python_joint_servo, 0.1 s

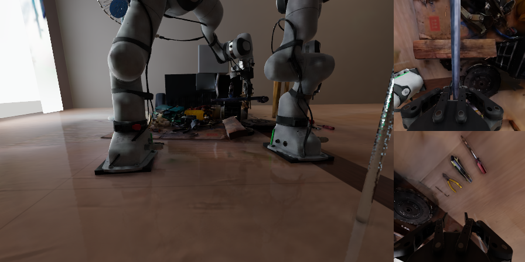R joints -9 7 -34 -119 -2 107 0, 334 -669 194, -29 13 -95, -67 -74 10, 50. L joints 108 -25 -165 -96 -15 126 -130, 332 -278 196, -3 -13 -99, 98 -20 0, 21. Camera -664 160 245, 97 -12 -23, -12 -99 0
right.servo_j([-0.163, 0.121, -0.596, -2.084, -0.035, 1.875, -0.004])
right.gripper.move(0.050)
left.servo_j([1.878, -0.432, -2.887, -1.683, -0.258, 2.195, -2.264])
left.gripper.move(0.021)

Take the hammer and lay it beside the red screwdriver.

right.servo_j([-0.136, 0.023, -0.585, -2.146, 0.001, 1.789, 0.203])
left.gripper.move(0.000)
